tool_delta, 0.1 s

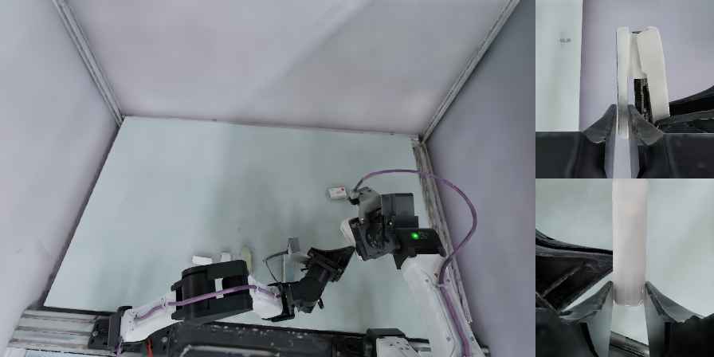R 262 781 305, -17 87 47, 92 -3 39, 28. L 234 825 308, 54 -1 84, -1 -100 -1, 9. Camera 938, 2 84 54, 100 -2 0

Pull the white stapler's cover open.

R502499494500499501495 L500500500500500500491
